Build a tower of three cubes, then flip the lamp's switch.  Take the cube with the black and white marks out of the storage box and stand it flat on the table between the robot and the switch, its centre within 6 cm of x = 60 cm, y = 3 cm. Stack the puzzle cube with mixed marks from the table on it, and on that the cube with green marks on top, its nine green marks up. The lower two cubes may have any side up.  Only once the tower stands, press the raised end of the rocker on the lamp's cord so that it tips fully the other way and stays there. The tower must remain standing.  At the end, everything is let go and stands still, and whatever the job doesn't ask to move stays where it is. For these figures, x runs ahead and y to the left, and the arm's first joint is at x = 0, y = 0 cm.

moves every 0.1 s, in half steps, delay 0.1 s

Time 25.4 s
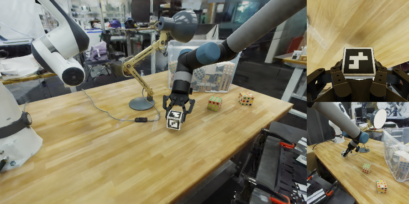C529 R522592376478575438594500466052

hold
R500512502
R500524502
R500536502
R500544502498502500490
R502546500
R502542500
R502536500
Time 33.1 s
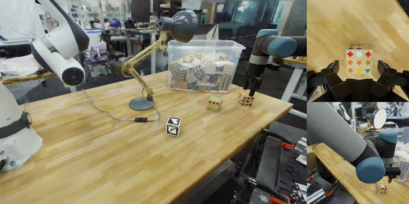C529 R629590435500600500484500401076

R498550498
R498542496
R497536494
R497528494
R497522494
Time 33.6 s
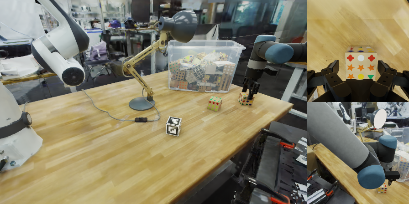C529 R629596436500600500484500401076

R497516494
R497514492
R497512492500500500460
R497512494500500500460
R499508494500500500460
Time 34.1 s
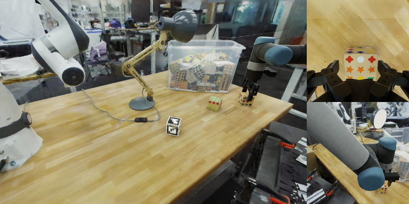C529 R629598435500600500484500401076

R500506498
R500502498500500500460
R500500498500500500460
R500500498500500500460
R500500498500500500460
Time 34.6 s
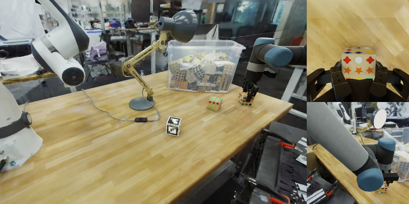C529 R629598435500600500484500401053

R500488498
R500476498
R500464498
R500454500
R500448502
R500444504
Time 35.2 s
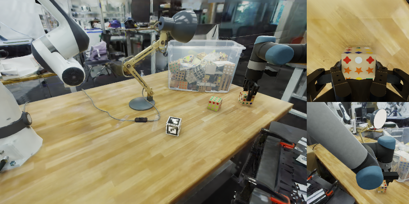C529 R629595434500600500484500401053

R500452504
R500452504
R501450506
R501446506
R501442506
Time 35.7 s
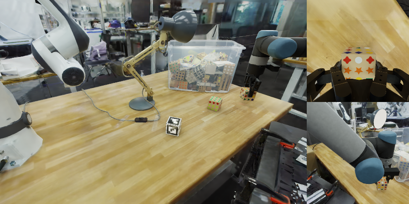C529 R629590434500600500484499401053

R501440506
R501440506
R501450506
R501460506
R501468506
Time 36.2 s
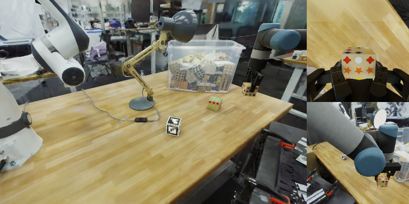C529 R629582434500600499484499401053

R501476506
R501482506
R501486506
R501488506
R500488504
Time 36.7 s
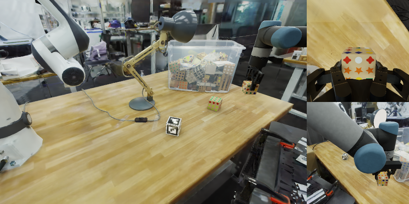C529 R629580434500600500484500401053

R500492504
R500494502
hold
hold
hold
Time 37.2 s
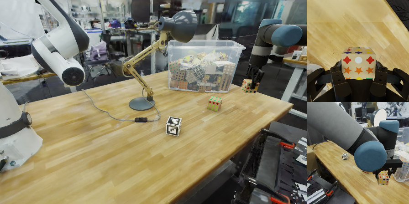C529 R629579435500600500484500401053

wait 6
R498504498498498500490
R490504497498492500490
R475504497498482500490
R457502495500470500490
R439502493500456500490
R420500489500444500490
R402500485500430500490
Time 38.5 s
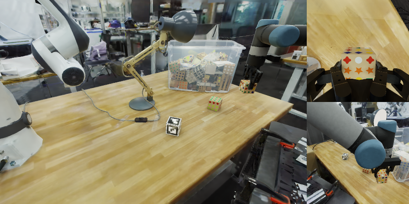C529 R623580434500600500498500400053

R387500481500420500490
R372502475500410500490
R359502468500400500490
R348502459500392500490
R341502452500384500490
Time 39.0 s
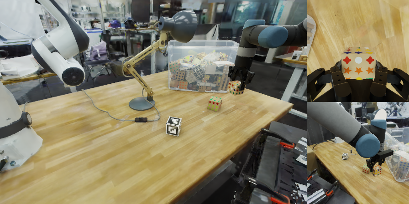C529 R605580430500600500542500409053

R334502443500378500490
R329502433500374500490
R328502423500370500490
R327502415500368500490
R328502407500366500490
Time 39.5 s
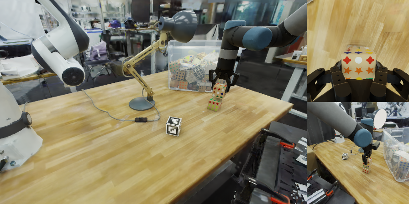C529 R579580421500600500588500453053

R331502399500366500490
R336502392500368500490
R344502387500370500490
R352502384500372500490
R361502381500376500490
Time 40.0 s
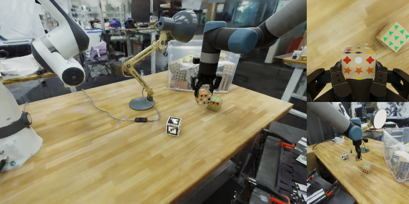C529 R554580405500600500598500520053

R369502382500380500490
R382502383500386500490
R392502388500394500490
R405502394500404500490
R416502403500414500490
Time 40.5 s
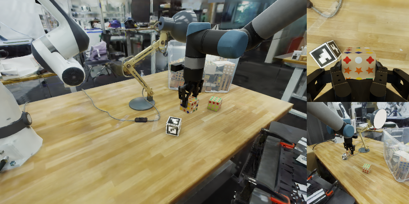C529 R536581387500600500569500572053

R430500414500424500490
R441500426500436500490
R455500441500450500490
R467500458500464500490
R479500474500478500490
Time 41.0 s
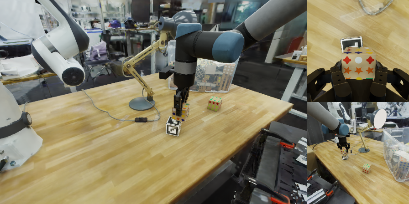C529 R527581376500600500540500592053

R488500485500486500490
R493500495500494500490
hold
hold
hold
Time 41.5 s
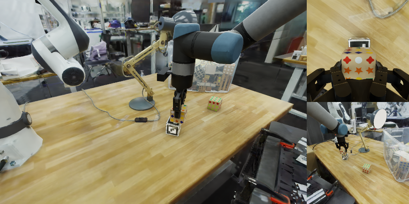C529 R525581374500600500535500594053

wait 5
R493508505
R485514510
R476520515
R476518515
R481518512
R489518507
R493514505
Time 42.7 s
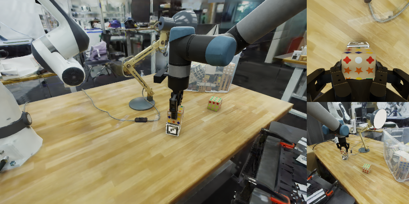C529 R522584376500600499535500594053

R496512502
R498508500
R498506500
R498504500502500500532
R500502500500500500532
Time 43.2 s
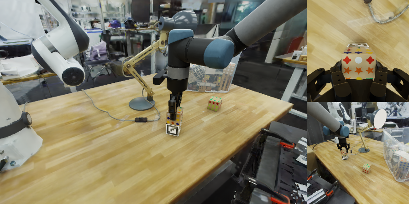C529 R522585376500600500535500594053

R500500500500500500532
R500498500500500500532
R500486500500500500527
R500474500500500500512
R500464500
